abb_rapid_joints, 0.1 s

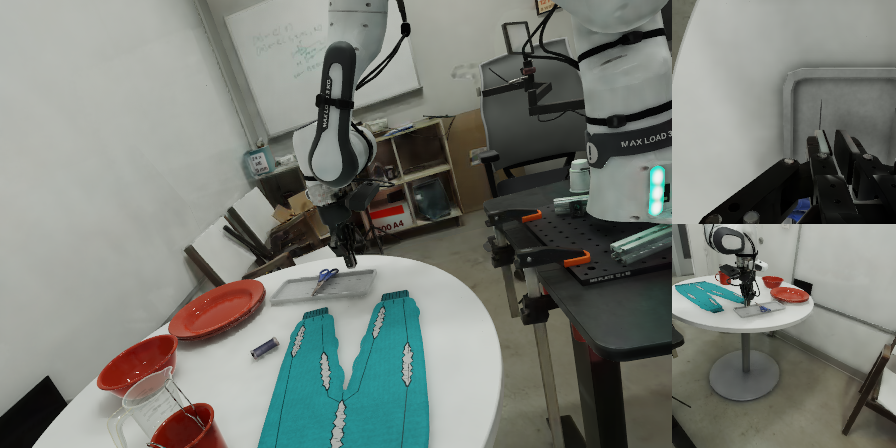R joints -20 37 0 -121 -1 159 -5, 533 -187 56, 0 1 -100, 25 97 1, 12. Camera 346 679 439, 21 -93 -30, -95 -11 -30
MoveAbsJ [-19.9,37.5,0.1,-120.6,-0.7,159.2,-4.6], vmax, fine, tool0;
g_MoveTo 12.1;

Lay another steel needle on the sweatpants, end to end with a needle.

MoveAbsJ [-19.9,38.6,0.1,-120.3,-0.7,160.0,-4.6], vmax, fine, tool0;
g_MoveTo 12.0;
